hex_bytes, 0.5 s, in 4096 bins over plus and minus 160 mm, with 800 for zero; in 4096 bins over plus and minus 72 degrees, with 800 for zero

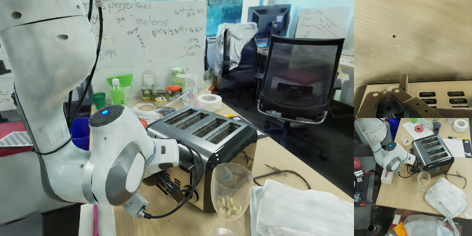R -36 480 471, 29 90 32, -69 -4 72, 88. Camera 504, -1 45 89, 100 3 0

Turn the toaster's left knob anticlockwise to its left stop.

7D787F7A67FA7F6809000
